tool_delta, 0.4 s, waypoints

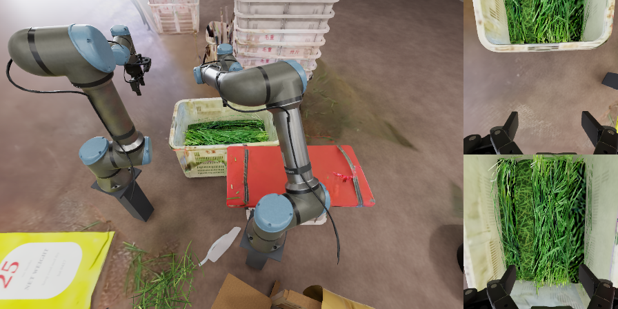R -38 813 1031, -1 100 -1, 6 -1 -100, 87. L -492 722 1011, 0 100 0, 4 0 -100, 88. Camera 1305, 0 79 62, 100 0 0

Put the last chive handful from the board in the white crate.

R500499498500500500501 L500500500500500500499
